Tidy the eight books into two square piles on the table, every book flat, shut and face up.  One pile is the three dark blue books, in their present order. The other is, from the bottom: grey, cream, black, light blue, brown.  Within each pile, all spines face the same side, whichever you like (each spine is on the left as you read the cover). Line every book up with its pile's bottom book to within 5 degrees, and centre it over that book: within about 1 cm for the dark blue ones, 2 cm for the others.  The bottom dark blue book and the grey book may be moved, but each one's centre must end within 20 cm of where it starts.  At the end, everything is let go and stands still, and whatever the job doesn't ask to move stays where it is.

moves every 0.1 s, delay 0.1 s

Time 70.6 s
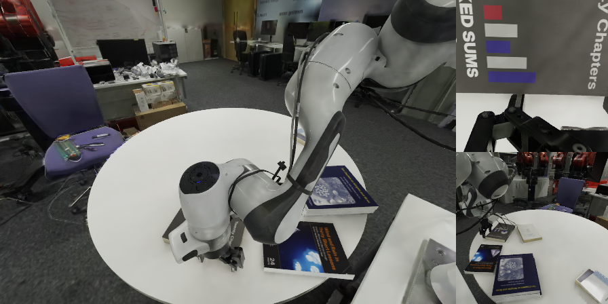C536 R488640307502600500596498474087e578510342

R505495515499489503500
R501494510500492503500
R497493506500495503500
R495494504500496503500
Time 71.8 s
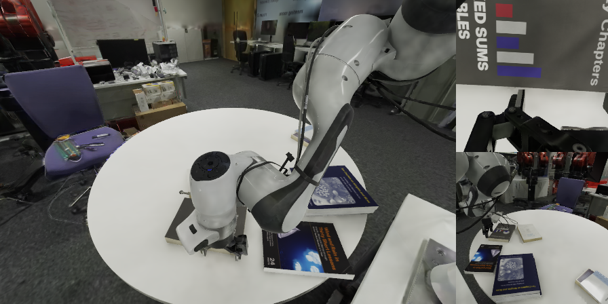C536 R489637311500600500599501485087e582507344

R501503501
R501502501
R501502501
hold
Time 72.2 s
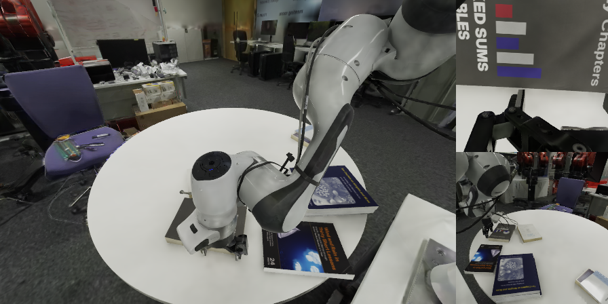C536 R490638311499600500599501485087e582507343

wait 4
R498495490
R497489481
R501470485500506499500
R506451491500513499500
R516452505501524499500
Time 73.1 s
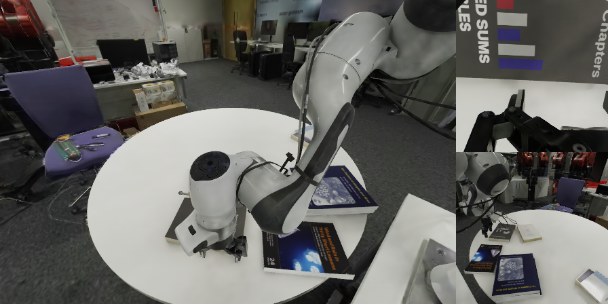C536 R489635309499600499599501484087e583505343

R526461516503533498500
R534476521503539497500
R537486520502542497500
R534491517501543498500
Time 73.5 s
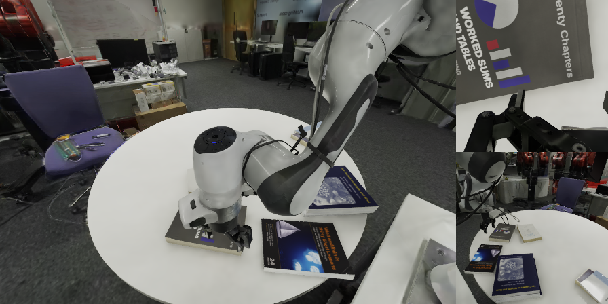C536 R494625315500600502589500455087e589496340

R532493516501543499500
R529494516501543499500
R529495516501543499500
R528496517501543499500
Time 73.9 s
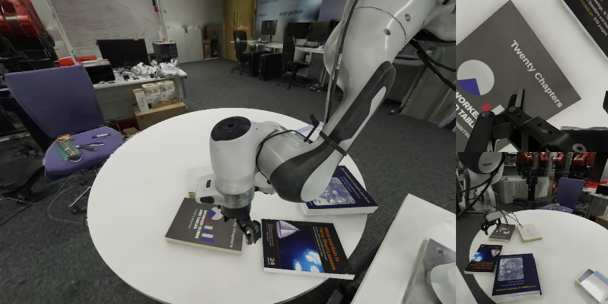C536 R503625323504600502563499422087e594491339

R528496517501543500500
R528499517501543499500
R528502517500543499500
R527505516500543499500
